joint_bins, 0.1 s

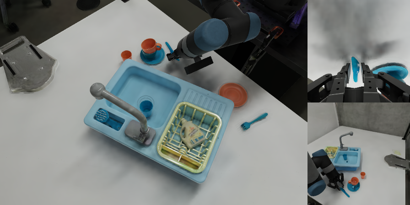R joints -202 -46 136 -184 -121 263, 380 -143 26, -14 -50 -85, 97 -26 0, 22. Camera 795 203 685, -29 -34 -89, -74 67 -2

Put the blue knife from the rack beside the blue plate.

128 128 128 128 128 128 108
